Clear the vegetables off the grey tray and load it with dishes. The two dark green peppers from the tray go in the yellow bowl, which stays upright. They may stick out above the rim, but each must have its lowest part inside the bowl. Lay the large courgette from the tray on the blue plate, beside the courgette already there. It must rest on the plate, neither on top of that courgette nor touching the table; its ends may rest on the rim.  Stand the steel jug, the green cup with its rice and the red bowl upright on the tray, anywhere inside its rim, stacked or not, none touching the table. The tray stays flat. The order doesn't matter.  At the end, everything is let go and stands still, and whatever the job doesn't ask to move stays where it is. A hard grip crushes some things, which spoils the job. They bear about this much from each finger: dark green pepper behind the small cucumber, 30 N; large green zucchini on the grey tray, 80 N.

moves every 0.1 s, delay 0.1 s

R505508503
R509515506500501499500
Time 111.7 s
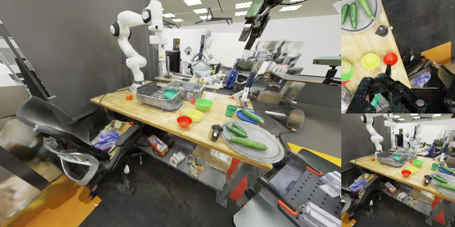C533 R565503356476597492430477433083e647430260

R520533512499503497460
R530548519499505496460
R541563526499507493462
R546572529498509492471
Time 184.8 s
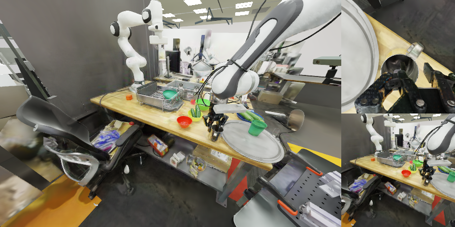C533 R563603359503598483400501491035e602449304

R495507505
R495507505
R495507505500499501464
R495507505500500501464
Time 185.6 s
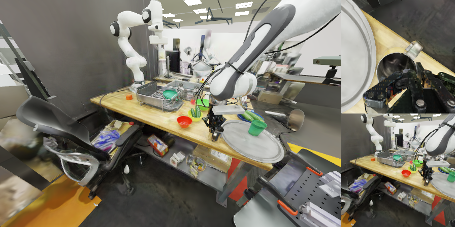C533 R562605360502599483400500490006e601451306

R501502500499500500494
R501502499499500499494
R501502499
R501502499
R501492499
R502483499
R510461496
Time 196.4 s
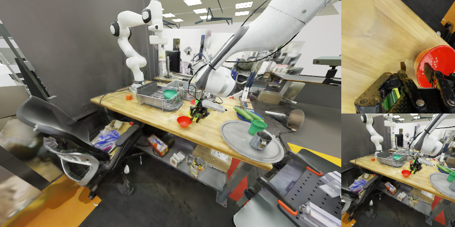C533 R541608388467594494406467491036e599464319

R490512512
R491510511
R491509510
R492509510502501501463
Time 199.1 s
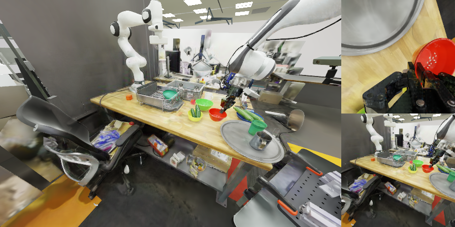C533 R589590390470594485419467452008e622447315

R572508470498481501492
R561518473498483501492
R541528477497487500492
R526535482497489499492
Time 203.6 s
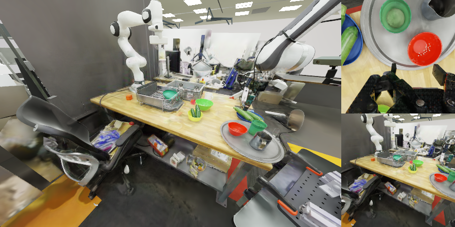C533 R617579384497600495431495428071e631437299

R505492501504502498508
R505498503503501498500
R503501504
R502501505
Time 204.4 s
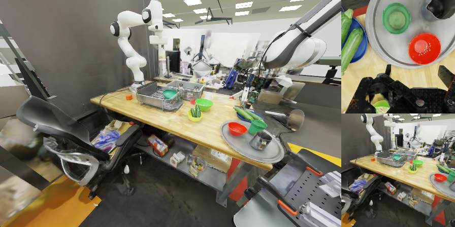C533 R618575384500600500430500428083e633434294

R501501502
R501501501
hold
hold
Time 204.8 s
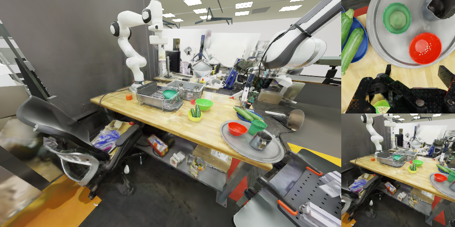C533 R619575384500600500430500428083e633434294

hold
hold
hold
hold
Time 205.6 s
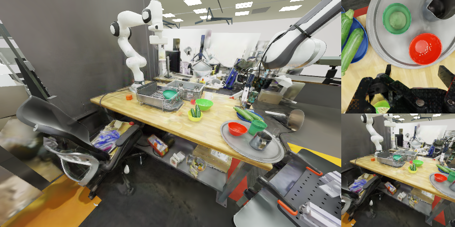C533 R619575384500600500430500428083e633434294

hold
hold
hold
hold
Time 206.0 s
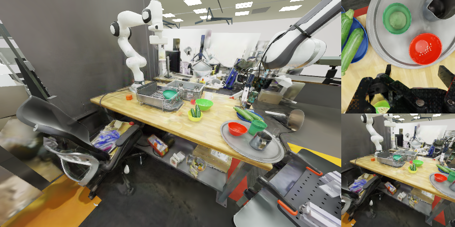C533 R619575384500600500430500428083e633434294

done
